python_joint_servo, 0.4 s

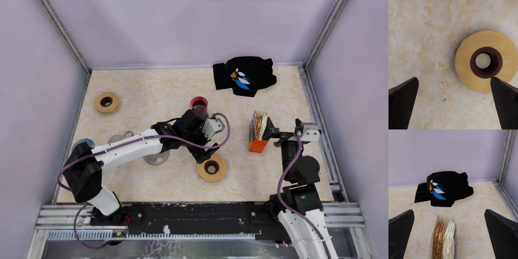R joints 12 13 22 4 15 0, 243 -298 284, 98 -5 19, -4 -100 -7, 91. L joints -54 93 69 -27 6 8, 232 -33 121, 28 -57 -78, -90 -44 0, 91. Camera -157 -31 955, 49 3 -87, 0 -100 -4
right.servo_j([0.217, 0.219, 0.376, 0.062, 0.255, 0.008])
right.gripper.move(0.091)
left.servo_j([-0.934, 1.628, 1.208, -0.474, 0.102, 0.137])
left.gripper.move(0.091)

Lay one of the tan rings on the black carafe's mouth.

left.servo_j([-0.973, 1.676, 1.166, -0.446, 0.064, 0.102])
